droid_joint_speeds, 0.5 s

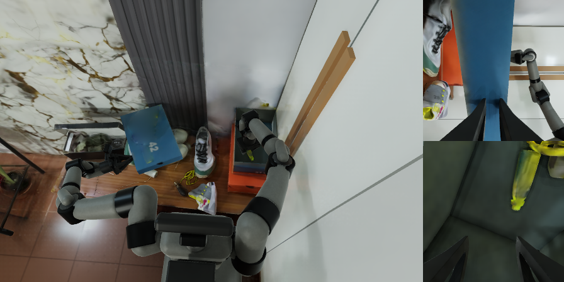R joints -67 21 -69 -55 70 78 -8, 472 -184 235, -12 -4 -99, 46 -89 -2, 47. L joints -10 72 -19 -71 83 60 -89, 368 365 269, 45 -89 1, 0 1 100, 13. Camera -117 -41 1346, 49 3 -87, 8 -100 1

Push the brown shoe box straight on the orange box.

[-0.16, -0.02, -0.37, -0.06, 0.54, -0.04, 0.28, 0.47, 0.00, 0.00, 0.00, 0.00, 0.00, 0.00, 0.00, 1.00]
